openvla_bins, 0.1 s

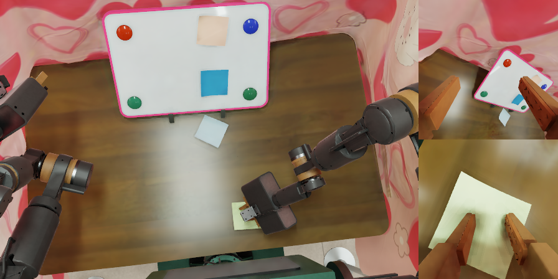R 101 202 1097, -46 37 81, -46 -88 14, 26. L -351 -109 791, 11 -63 77, 82 -38 -43, 53. Camera 1132, 0 -17 -98

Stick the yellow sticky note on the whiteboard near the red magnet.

132 130 128 128 128 128 93 128 128 128 128 128 128 184
